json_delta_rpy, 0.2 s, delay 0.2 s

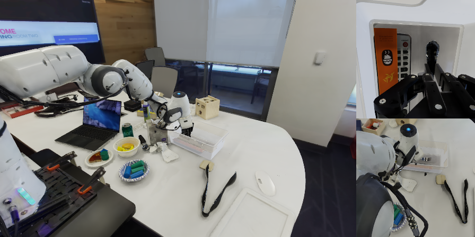R 784 -169 25, 31 0 -95, 95 -9 31, 14. Camera -49 -614 642, 76 47 -45, 52 -85 -2

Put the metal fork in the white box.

{"arm": {"position": {"x": 0.2, "y": 0.3, "z": 0.0}, "rotation": {"roll": 0.1, "pitch": 0.0, "yaw": 0.0}, "grip": 0.28}}
